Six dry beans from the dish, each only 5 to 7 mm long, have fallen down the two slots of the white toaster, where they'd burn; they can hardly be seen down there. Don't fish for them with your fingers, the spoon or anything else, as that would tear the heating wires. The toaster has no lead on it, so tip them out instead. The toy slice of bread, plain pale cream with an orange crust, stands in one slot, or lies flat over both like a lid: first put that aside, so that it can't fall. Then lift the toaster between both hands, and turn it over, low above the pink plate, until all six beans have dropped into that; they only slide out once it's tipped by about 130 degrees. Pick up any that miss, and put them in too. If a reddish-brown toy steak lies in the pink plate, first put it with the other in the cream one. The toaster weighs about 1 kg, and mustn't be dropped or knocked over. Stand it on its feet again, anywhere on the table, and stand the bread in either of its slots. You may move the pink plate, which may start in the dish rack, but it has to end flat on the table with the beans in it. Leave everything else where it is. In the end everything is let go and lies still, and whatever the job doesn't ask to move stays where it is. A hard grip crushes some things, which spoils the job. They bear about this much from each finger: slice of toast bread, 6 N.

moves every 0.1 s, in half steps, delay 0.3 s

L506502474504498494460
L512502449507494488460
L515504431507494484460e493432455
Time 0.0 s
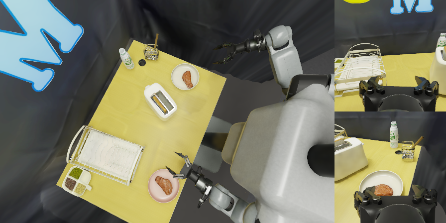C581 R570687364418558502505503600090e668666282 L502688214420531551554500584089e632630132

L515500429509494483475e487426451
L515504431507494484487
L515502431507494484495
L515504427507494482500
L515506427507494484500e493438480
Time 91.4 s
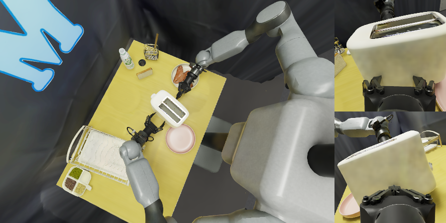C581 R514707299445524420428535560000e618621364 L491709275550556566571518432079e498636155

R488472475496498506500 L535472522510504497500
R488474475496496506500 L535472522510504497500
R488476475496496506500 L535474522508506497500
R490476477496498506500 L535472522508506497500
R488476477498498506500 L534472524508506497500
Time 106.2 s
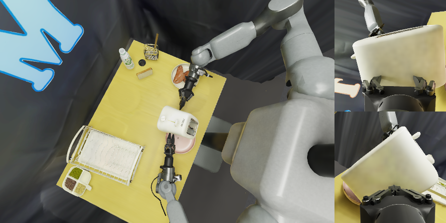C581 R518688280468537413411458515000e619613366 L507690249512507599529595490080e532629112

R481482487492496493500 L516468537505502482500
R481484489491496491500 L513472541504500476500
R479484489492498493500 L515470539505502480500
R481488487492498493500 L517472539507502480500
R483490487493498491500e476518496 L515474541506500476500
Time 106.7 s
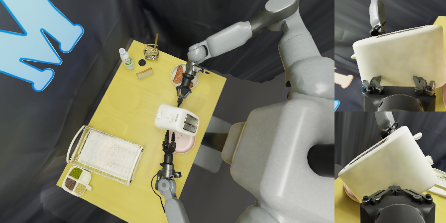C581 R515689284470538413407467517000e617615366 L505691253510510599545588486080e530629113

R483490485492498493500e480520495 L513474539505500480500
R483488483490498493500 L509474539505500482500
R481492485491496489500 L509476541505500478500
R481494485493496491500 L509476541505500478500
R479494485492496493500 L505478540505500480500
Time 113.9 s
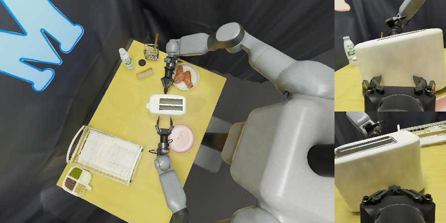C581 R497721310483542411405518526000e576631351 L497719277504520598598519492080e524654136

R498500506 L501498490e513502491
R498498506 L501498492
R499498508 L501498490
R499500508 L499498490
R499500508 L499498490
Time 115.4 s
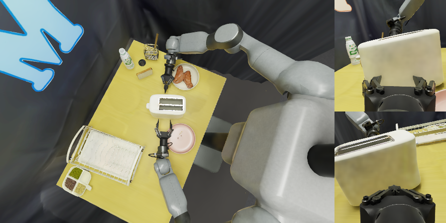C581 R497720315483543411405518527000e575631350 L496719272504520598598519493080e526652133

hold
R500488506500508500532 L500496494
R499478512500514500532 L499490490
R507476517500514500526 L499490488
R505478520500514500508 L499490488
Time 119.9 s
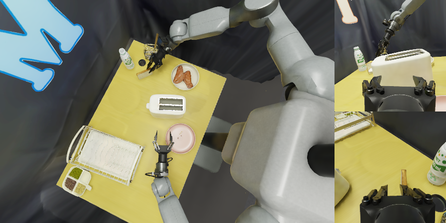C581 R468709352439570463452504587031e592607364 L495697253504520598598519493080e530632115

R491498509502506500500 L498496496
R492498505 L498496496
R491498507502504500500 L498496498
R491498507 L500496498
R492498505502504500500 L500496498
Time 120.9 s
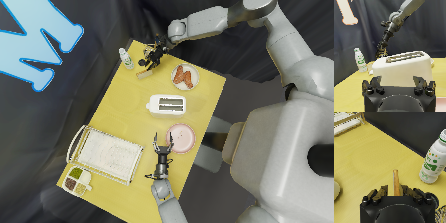C581 R465709356438573470458501591031e591607364 L495694251504520598598519493080e530630113

hold
hold
hold
R496508500500502500500
R492518499
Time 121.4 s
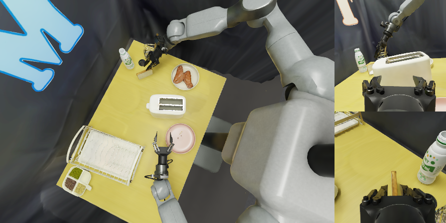C581 R463708356438573471459501591031e590607364 L495694251504520598598519492080e530629113

R492524495
R492522495
R492520495
R492518495500502500500
R496514496
R496512496
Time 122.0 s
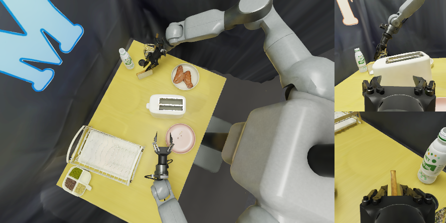C581 R462712356438573472459501591031e587609363 L495694251504520598598519492080e530629113

R496512500
R496514498
R496512498
R496512496
R496510498
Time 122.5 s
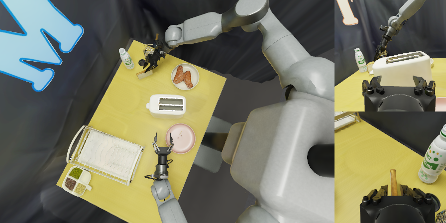C581 R460715356437573473460500592031e586611362 L495694251504520598598519493080e530629113

R496512496
R496512498
R496512496
R496510498
R496510496
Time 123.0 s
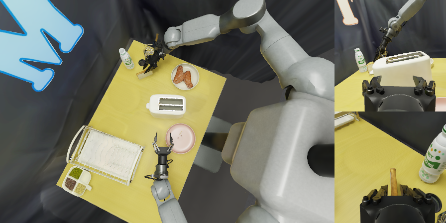C581 R459718355437573473460500592031e584612361 L495694251504520598598519493080e530629113

R496510496
R498510496500502500500
R498506498
R500504496
R502502496
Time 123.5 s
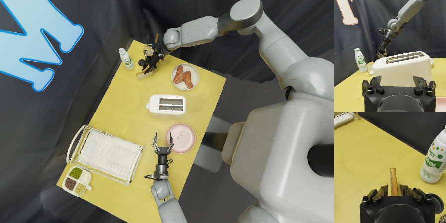C581 R458720355437573473461500592031e582613360 L495694251504520598598519493080e530629113

R502502498
hold
hold
hold
hold
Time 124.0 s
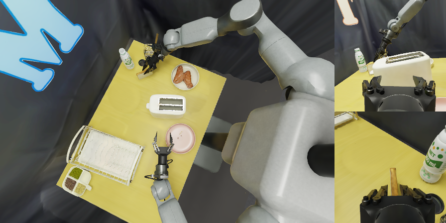C581 R458720355437573473461500592031e582614360 L495694251504520598598519493080e530629113

hold
R500500500500500500495
R500500500500500500495
R500500500500500500495
R500500500500500500495
R500500500500500500495
R500500500500500500495
R500500500500500500495
R500500500500500500495
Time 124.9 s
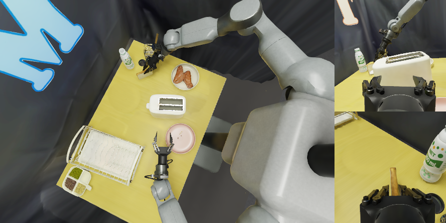C581 R458720355437573473461500592024e582614360 L495694251504520598598519493080e530629113

R500500500500500500495
R500500500500500500495
R500500500500500500495
R500500500500500500495
hold
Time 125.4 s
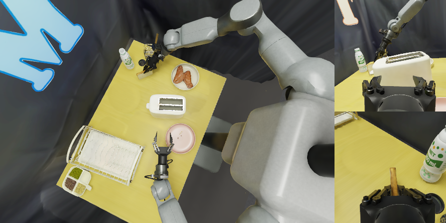C581 R458720355437573473461500592016e582614360 L495694251504520598598519493080e530629113

hold
hold
hold
hold
R500480500
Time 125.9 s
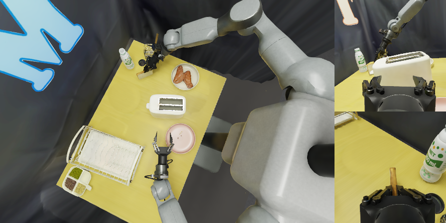C581 R458720355437573473461500592011e583613360 L495694251504520598598519493080e530629113

R500458500
R507426486500502502500
R518410473500506504500
R533406450498508506500
R546410437498510506500
R555414428496510504500
R553414425496510506500
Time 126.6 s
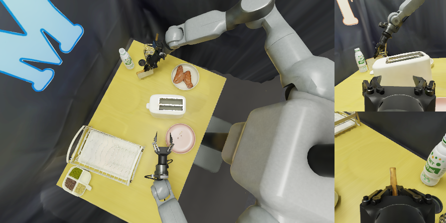C581 R462708351436573475464501593011e591607364 L495694251504520598598519493080e530629113

R553416427498512506500
R555420426498512504500
R558424420498512504500
R560428420498512504500
R544452439498508502500
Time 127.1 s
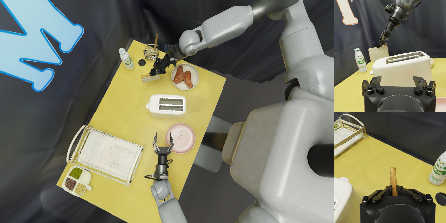C581 R475689334432571481475502597011e609601368 L495694251504520598598519493080e530629113

R525472462500504502500
R516484477502504502500
R518486475500504502500e502486500
R516484475500504500500e500484500
R518486477500504500500
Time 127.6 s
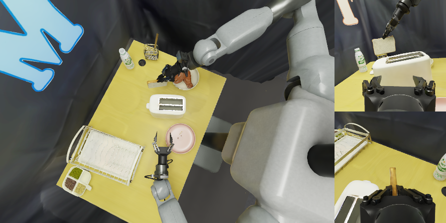C581 R485677320430570487484502599011e619600368 L495694251504520598598519493080e530629113

R516486475500504500500
R515488479
R514490477500504500500
R516492477502506500500
R518496471500506500500
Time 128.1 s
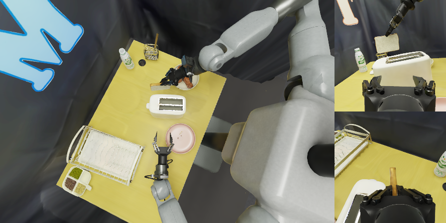C581 R490675315429570490488502599011e619598368 L495694251504520598598519493080e530629113

R518498469500504500500
R518498471500504498500e484490501
R518498469500504498500e480488501
R516496471502504500500
R516498473500504500500
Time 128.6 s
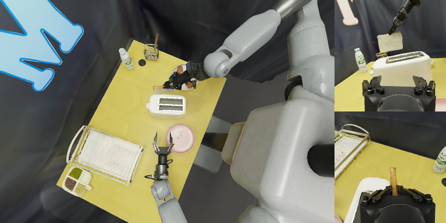C581 R494674310429571495494502600011e618598368 L495694251504520598598519493080e530629113

R516500473
R516502477500502498500
R515504479500504498500
R513502479
R511502481500502498500
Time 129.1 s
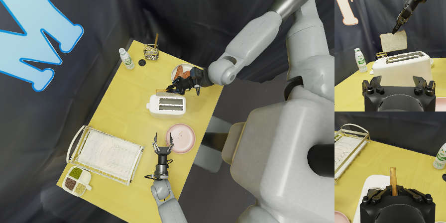C581 R498673305430571498498501600011e614597368 L495694251504520598598519493080e530629113

R509502485
R507500482500502500500
R507500486
R507502486
R507500488500502498500
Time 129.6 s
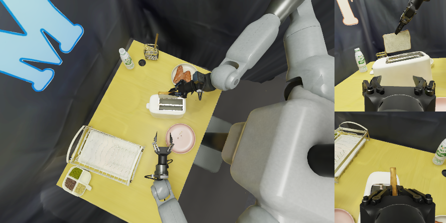C581 R501674302431572501502501600011e611597368 L495694251504520598598519493080e530629113

R507500488
R503498486
R505500488500502500500
R505500490
R505500486
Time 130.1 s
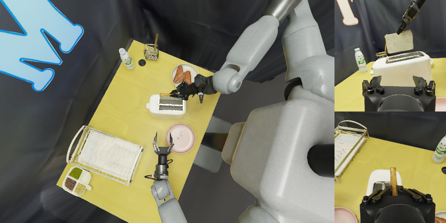C581 R503674299432573502504501600011e608597368 L495694251504520598598519493080e530629113

R505500488500502500500
R507500488
R507500486
R503500490
R500500494
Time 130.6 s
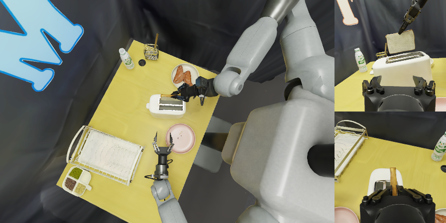C581 R504674298432573504506500600011e606598367 L495694251504520598598519493080e530629113

hold
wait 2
R500510498
R500524500
R502524500
R502526500
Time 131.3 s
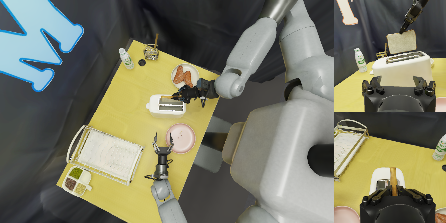C581 R505674296432573503506501600011e604598367 L495694251504520598598519493080e530629113

R500528500
R502534500
R502532500
R502528500
R502526500
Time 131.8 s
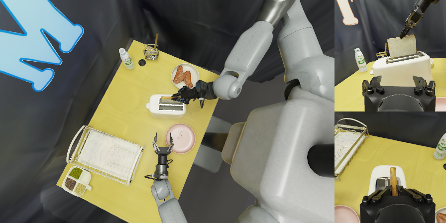C581 R505679296431573503506501600011e603600367 L495694251504520598598519493080e530629113

R502524500
R502522500
R502520500
R500518500500502500500
R500514500
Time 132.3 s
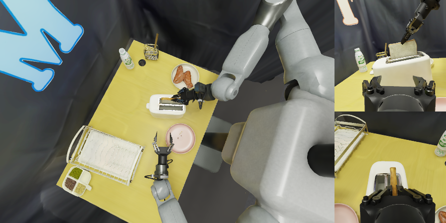C581 R505685296431573503506501600011e602602367 L495694251504520598598519493080e530629113

R502514500
R500514502
R500514502
R500514502
R500514500
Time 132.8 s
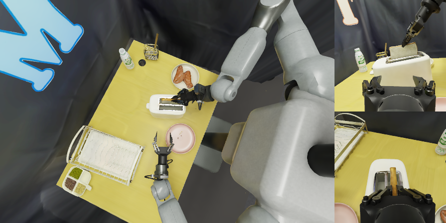C581 R505688296431573504506501600011e601604367 L495694251504520598598519493080e530629113

R502514500
R502514500
R500514500
R500514502
R500514500
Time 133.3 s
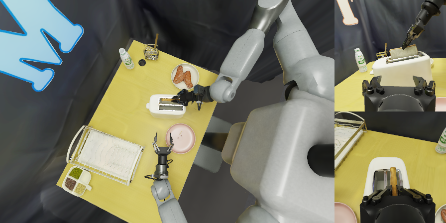C581 R505690296431573504507501600011e600605366 L495694251504520598598519493080e530629113

R502514500
R500510500
R500506502
hold
hold
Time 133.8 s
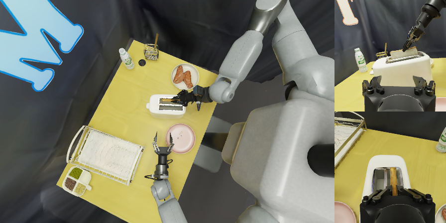C581 R505693296431573504507501600011e599606366 L495694251504520598598519493080e530629113

hold
R500502502500500498528
R500500500500500500528
R498496500500500500521
R500498500500500500506
R506482500
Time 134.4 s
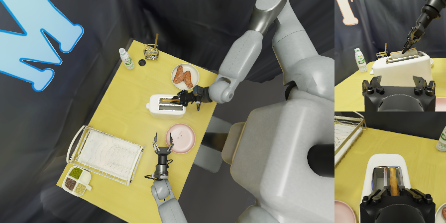C581 R505693296432573504507501600026e599605366 L495694251504520598598519493080e530629113

R510466499
R514444499
R514430499
R514422501
R514420501
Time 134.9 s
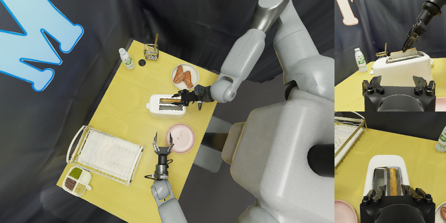C581 R507690296432574504506501600039e601604367 L495694251504520598598519493080e530629113

R508448503
R500476502
R500496502
hold
hold
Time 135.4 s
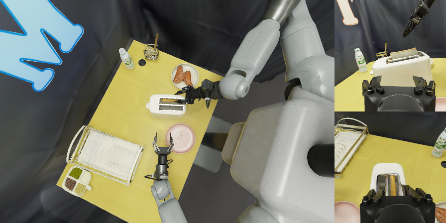C581 R510676296432573504506501600039e608599368 L495694251504520598598519493080e530629113

hold
hold
hold
hold
hold
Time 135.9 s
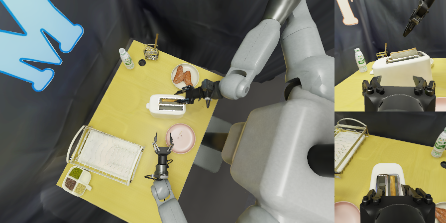C581 R510675296432573504507501600039e608599368 L495694251504520598598519493080e530629113

hold
hold
hold
hold
hold
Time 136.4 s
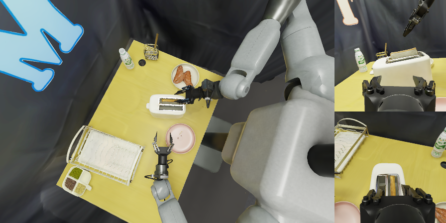C581 R510675296432573504506501600039e608599368 L495694251504520598598519493080e530629113

hold
hold
hold
hold
hold
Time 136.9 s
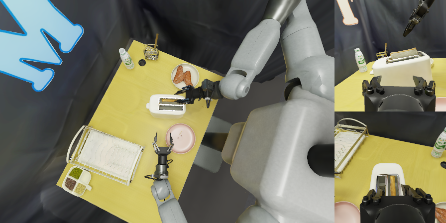C581 R510675296432573504506501600039e608599368 L495694251504520598598519493080e530629113

done
